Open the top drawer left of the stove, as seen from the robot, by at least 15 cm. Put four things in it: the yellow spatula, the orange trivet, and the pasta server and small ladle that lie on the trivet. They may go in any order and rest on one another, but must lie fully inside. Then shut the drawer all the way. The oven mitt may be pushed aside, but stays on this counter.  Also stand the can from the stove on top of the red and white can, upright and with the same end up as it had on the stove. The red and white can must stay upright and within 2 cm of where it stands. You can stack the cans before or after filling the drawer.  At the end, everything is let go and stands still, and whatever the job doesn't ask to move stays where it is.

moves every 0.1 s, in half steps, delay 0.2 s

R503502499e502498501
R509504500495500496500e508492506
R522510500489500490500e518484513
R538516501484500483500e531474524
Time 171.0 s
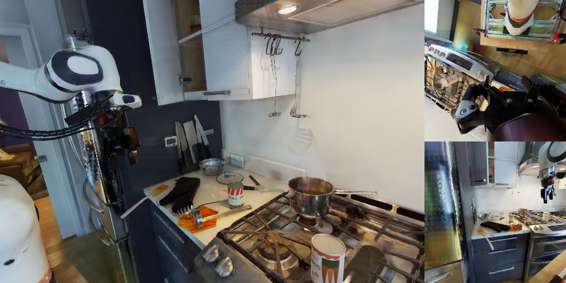C514 R432552391515596477416525549088e357479308

R555520507477500473500e545464535
R566526515474498467500e557456548
R574530525470494461500e568452562
R580534541470490456500e576448577
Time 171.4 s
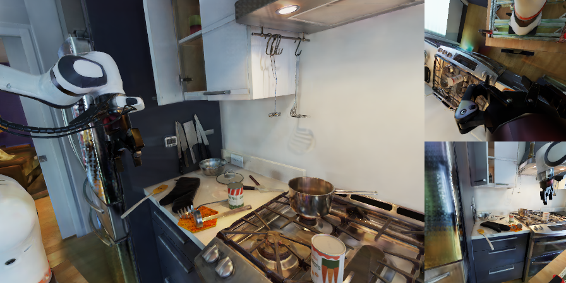C514 R438554391524592469419537546088e361476311

R581536557472484453500e580450591
R580540577474478449500e584452606
R574546599476470448500e587458618
R561554621481462448500e587464632
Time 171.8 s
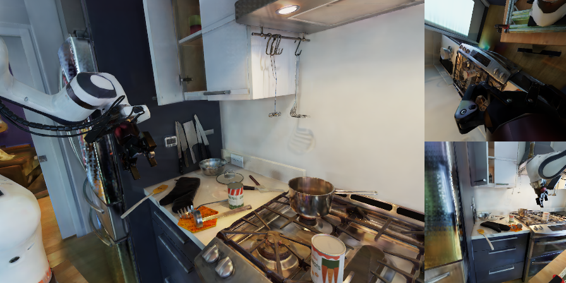C514 R450559396547578459427560533088e371470321

R544568642486454451500e584474642
R525582657491448455500e580486650
R502598668496442462500e572498658
R476616673500436469500e564510660
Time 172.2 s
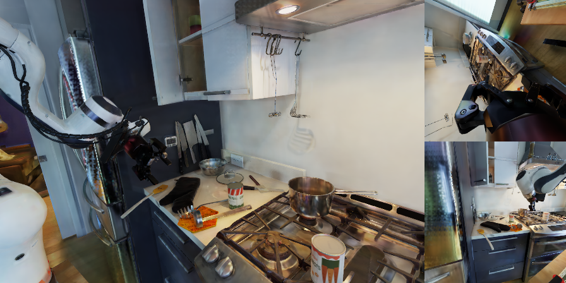C514 R458568412573559466441580511088e382466337

R450632671502432477500e555522661
R423646663504430487500e545532658
R400656649506432496500e534542653
R383664630507434504500e527550645
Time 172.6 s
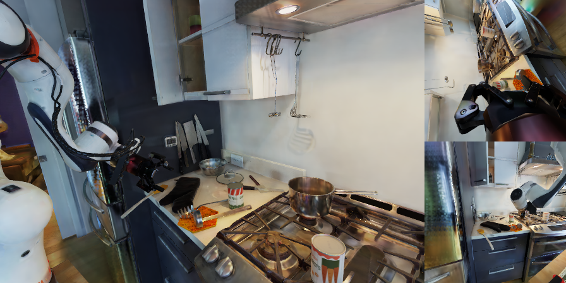C514 R452585436588547495453588492088e390467358

R370664610505436512500e519556634
R364664587504440515500e511560623
R362656564502446519500e506560610
R367642544501452521500e502558597
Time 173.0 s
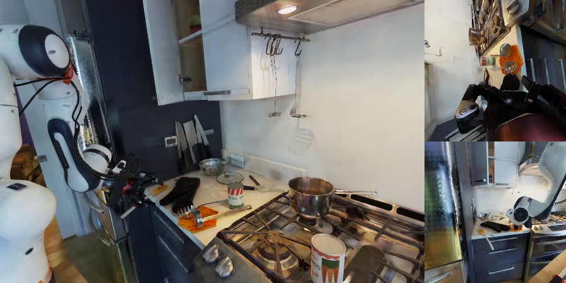C514 R433609452583549526455587478088e393473377

R379626528500458522500e499554580
R396604518499466520500e498546564
R419580511498474517500e497536547
R445552509500482513500e498526530
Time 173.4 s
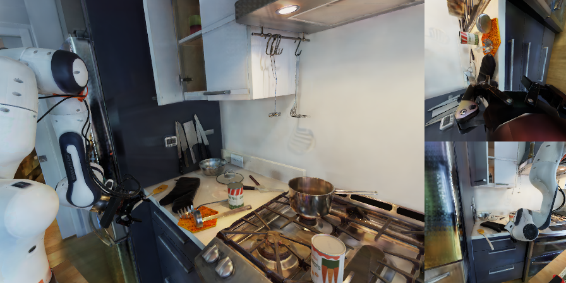C514 R415628456570557543454582467088e392481389

R467528508500490509500e501514516
R484512510502494505500
R490504511
R491502509
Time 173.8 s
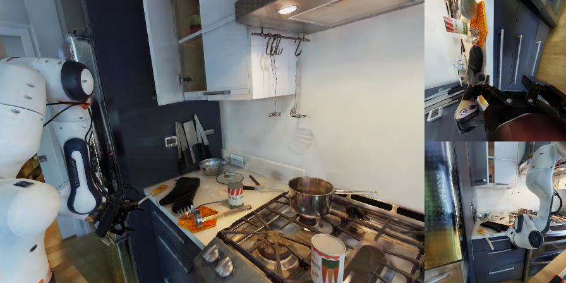C514 R409635456565560547453580463088e392484394

R492502507
R493502505
R494502504
R496502503
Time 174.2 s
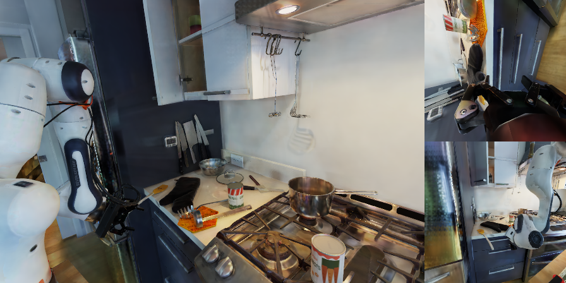C514 R408635457564560548453580463088e392484394

hold
hold
hold
hold
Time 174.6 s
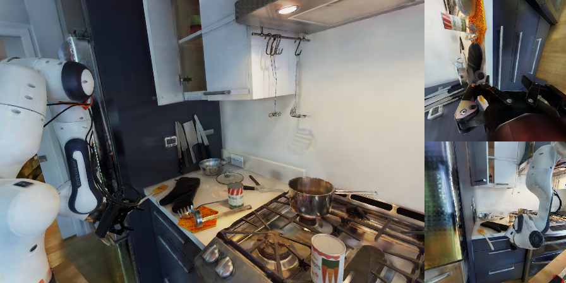C514 R408635457563560549453580463088e392485394

R522518515500502500460
R540536528501502498460
R540536528501502498460
R550550534501502498462
R555556538502502496471
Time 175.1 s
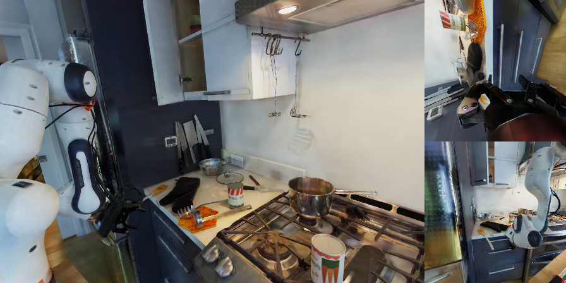C514 R411637460563560549452580463067e394487396

R551552536502500496480
R556556541500500496490
R561560543
R552550539502502496500
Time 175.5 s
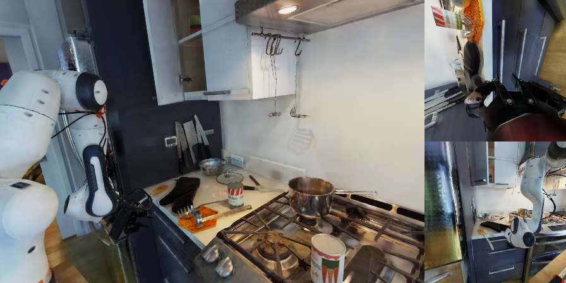C514 R418644465563560549452580464037e398493402

R552550539
R547548536502500496500
R538538532
R535536528
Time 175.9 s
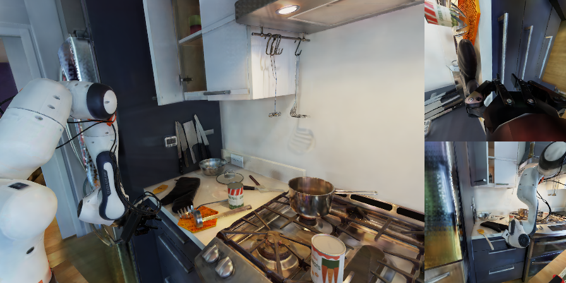C514 R425651470564559550453581465037e402500407

R531530524
R529526523
R522520515
R520516514
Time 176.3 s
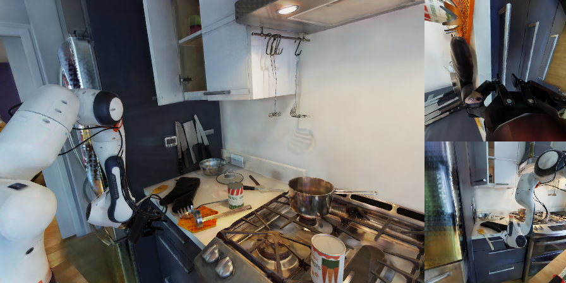C514 R430656474564558550454582465037e404505410

R517514511
R517514511
R519514511
R519514511
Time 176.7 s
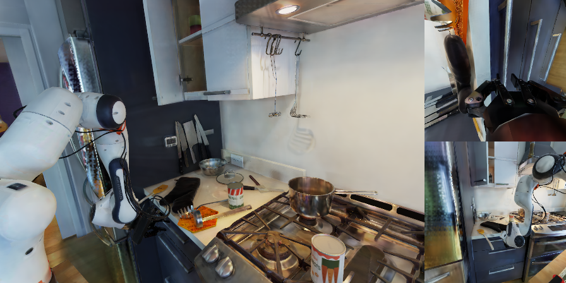C514 R432658476564558550454582465037e405508411

R519514511
R513510509
R511506505
R505502503
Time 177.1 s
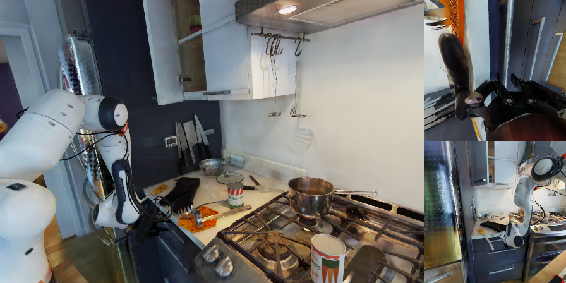C514 R434660477564558550453582466037e406509412

R506500501
R504500500
R504500500
R504500500497498496463
R502498501499498497463
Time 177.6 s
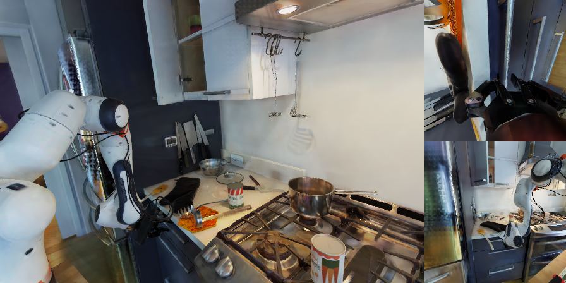C514 R434660477564558550453581466037e406510412

R499498502499498497466
R496498503498498499476
R499498502498500499485
R498496504498500499487
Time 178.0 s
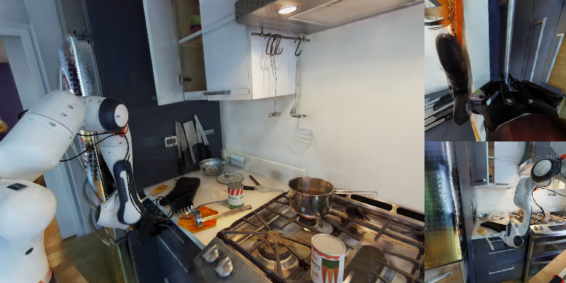C514 R435660477564558550454581465014e406510412

R498496504498500499487
R498496504498500499487
R498496504
R498496504
R498496504
R498496504
R498496504
R498496504
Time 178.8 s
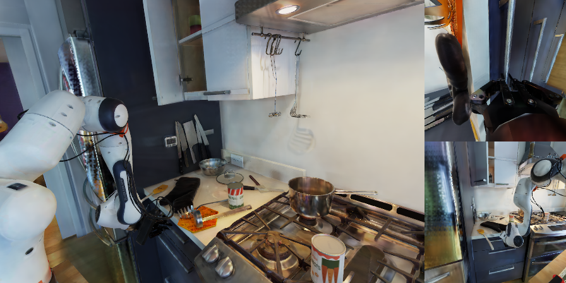C514 R435660477564558550454581464014e405510412

R498496504
R498496504
R498496504
R498496504
R498496504
R498496504
R484496492
R468496480
R443498461496500505490
R421498443492500512490
R418498440492500512490
R402500427486500520490
R392500420482500527490
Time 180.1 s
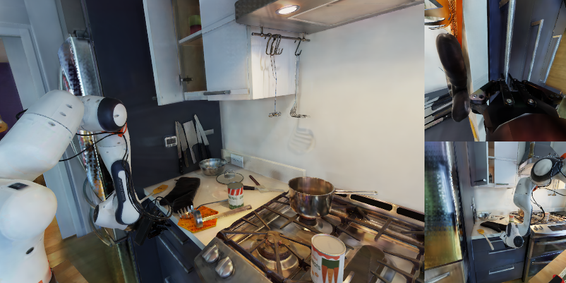C514 R432660475564559549454581463014e404509412

R388500419481500531490
R384500414477500533490
R382502413477500533490
R386502415477500533490
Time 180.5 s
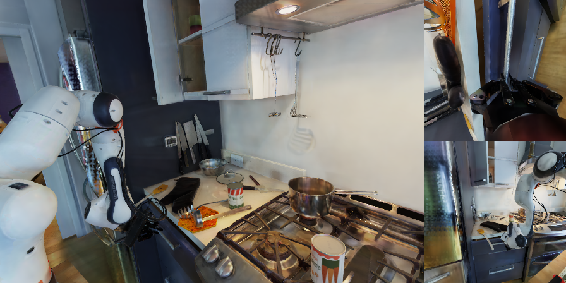C514 R421661467558569544446573458014e403504410

R386502415477500533490
R386502415476500535490
R390502420477500533490
R388502419476500535490
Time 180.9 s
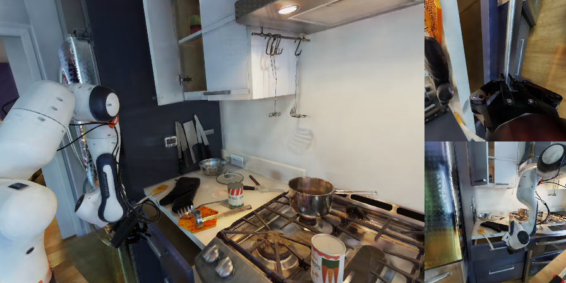C514 R409661458549580536437561451014e402500407

R389502417476500535490
R392502420476500535490
R389502417477500533514
R387502416477502533507
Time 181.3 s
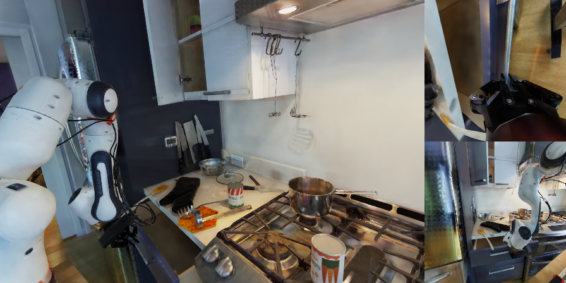C514 R398661449537589527430546445014e402497405

R396500422481502531507
R404498424483502525500
R410496425485502522500
R420494427486504515500
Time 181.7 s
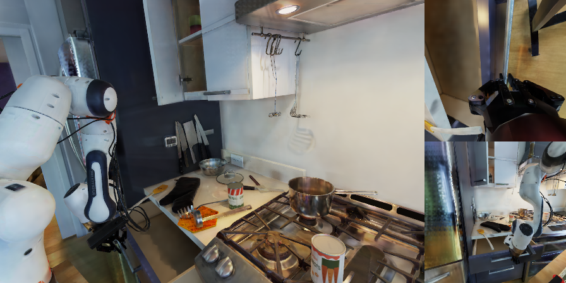C514 R385662441524595520425531441021e403496404

R439494439489504513500
R449494446491504509506
R459494451492504507506
R467494457493504505505
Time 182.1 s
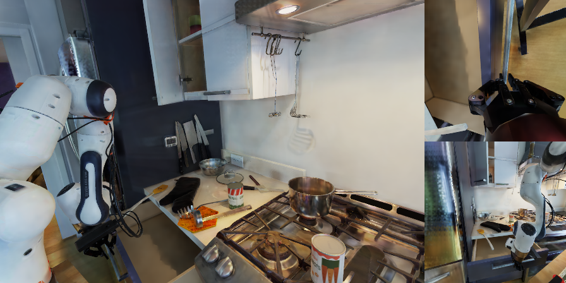C514 R376662435518597515424523439022e402496404

R475494461494504504500
R475494461494504504500
R473494460494504504500
R470494456493504505500
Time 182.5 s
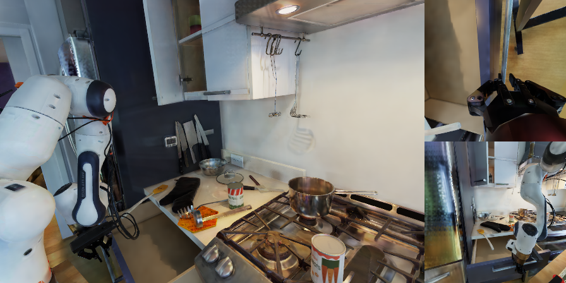C514 R373661433516598514423521439027e402496404

R468494456493504505500
R470494456493504505500
R475494461494504504500
R480494463495504502500
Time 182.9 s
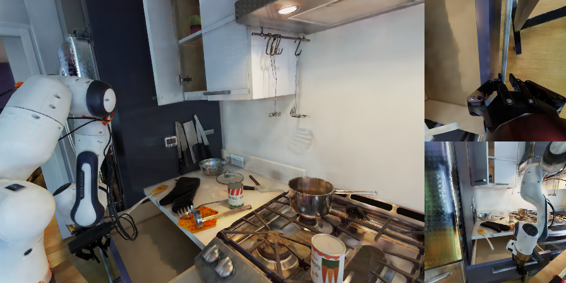C514 R371661432515598513423519439027e401496404

R483494467496504503500
R486494469
R488494470
R489494472
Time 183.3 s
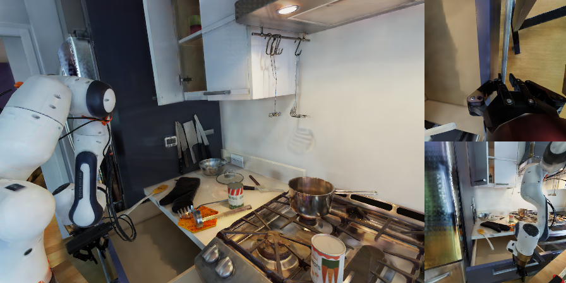C514 R370661431514598512423518439027e401496404

R493494474
R497496479497506501500
R502496483
R508496488
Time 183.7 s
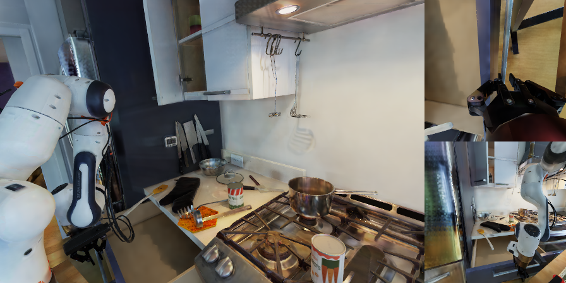C514 R368661429513599511423517438027e401495404

R511496492
R511496496
R508496502
R504498506
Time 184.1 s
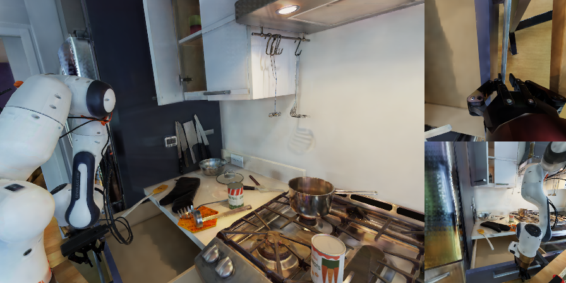C514 R368661426513599510422516440027e401495403

R502498510
R501498512
R501498512
R501498512
R502500510
R503500508
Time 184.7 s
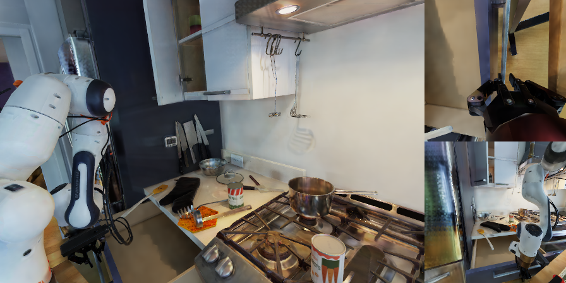C514 R368661426513599510421516440027e402495403

R501502507
R502502505
R502502505
R501504503
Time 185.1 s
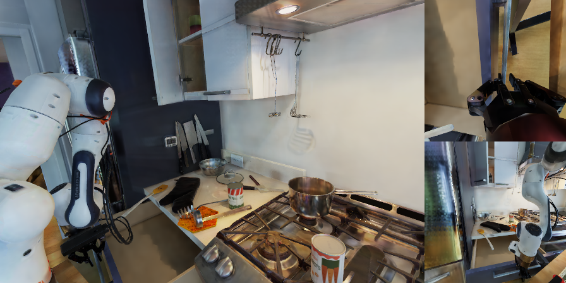C514 R368660427513599510421516440027e402494403

hold
R501504498
R501504498
R501468498
R499432497500502500500
R502390505501506503506
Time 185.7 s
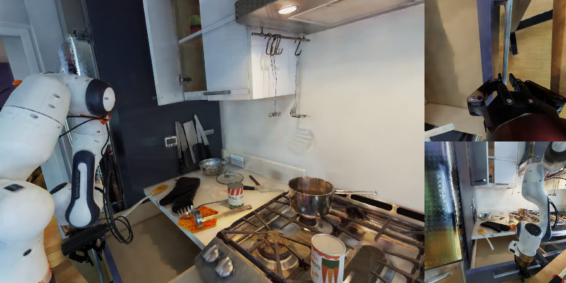C514 R368660427513599510421517441027e401493401

R503356512503510504506
R520350541508520506507
R538356563513528506500
R550376585517536506500
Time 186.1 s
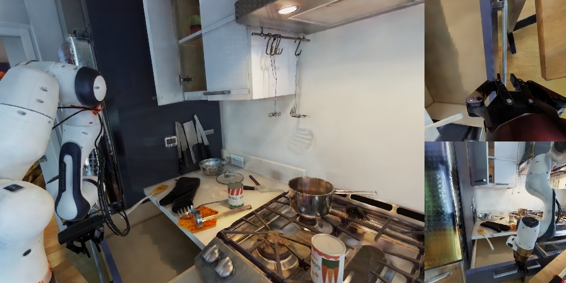C514 R367646431513599508417515447033e399484392

R554394595516540508500
R546416592516536508500
R537430587513532509500
R532442585513530509500
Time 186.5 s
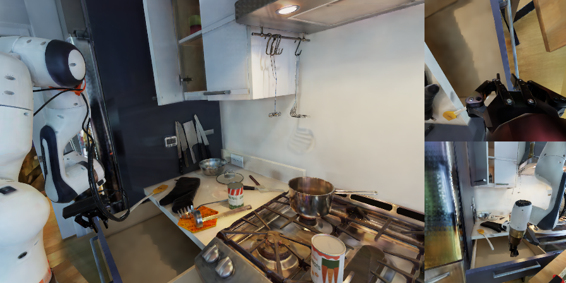C514 R374630445513598513407517467036e396475380

R531450586512528508500
R532456589513528506500
R534460590511528505500
R535466593509530504500
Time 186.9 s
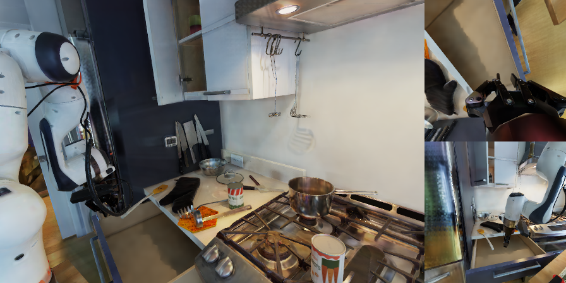C514 R378622457512598517402514484036e396473376

R536472595509534504500
R534480595508534506500
R533490596509536509505
R536498600509536509505
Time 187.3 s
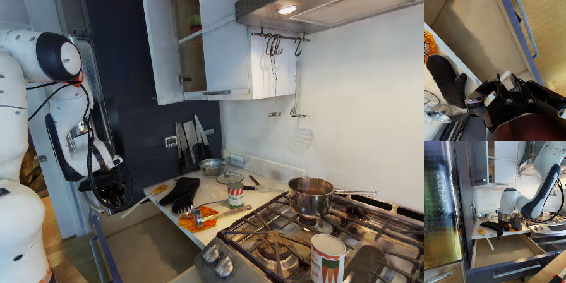C514 R383616470513597521401514499036e398474377

R536502600507536508500
R537508603507536508500
R535512606507536508500
R535516606507534508500
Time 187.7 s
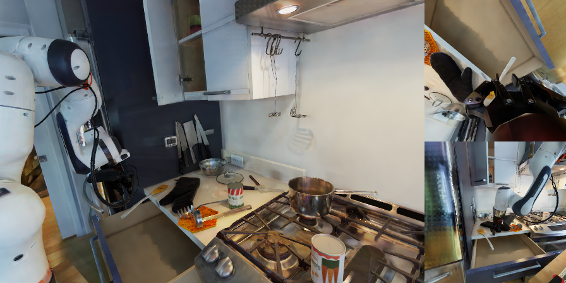C514 R388613483514596524402510517041e400477382

R537518607508534506500
R536520604508534506500
R534520595506530505500
R529520581505526504500
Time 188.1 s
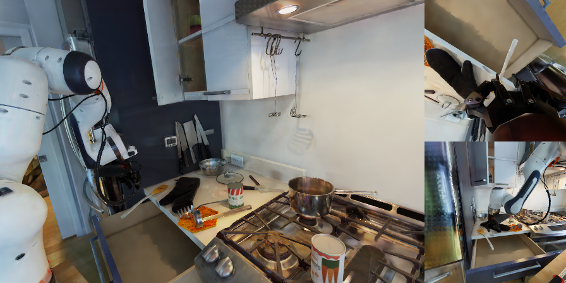C514 R392612496514595526406505533041e403482389

R527518569505522504500
R526518557504518502500
R524518547502516501500
R521518539502514501500
